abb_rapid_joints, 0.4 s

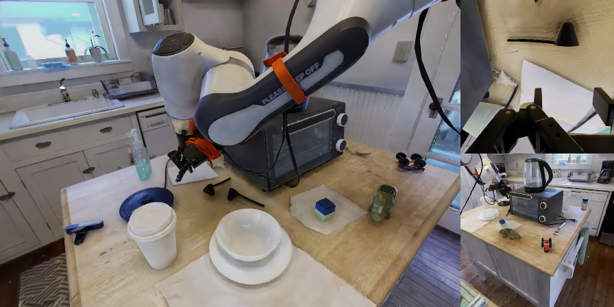R joints 5 54 24 -71 -52 128 49, 786 220 104, 38 -25 -89, 4 97 -25, 57. Camera 300 484 418, 70 -54 -47, -64 -77 -5
MoveAbsJ [4.6,53.8,23.5,-71.3,-52.4,127.9,48.6], vmax, fine, tool0;
g_MoveTo 56.8;

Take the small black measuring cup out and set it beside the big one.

MoveAbsJ [3.9,52.9,24.0,-73.3,-50.5,127.4,48.6], vmax, fine, tool0;
g_MoveTo 56.4;
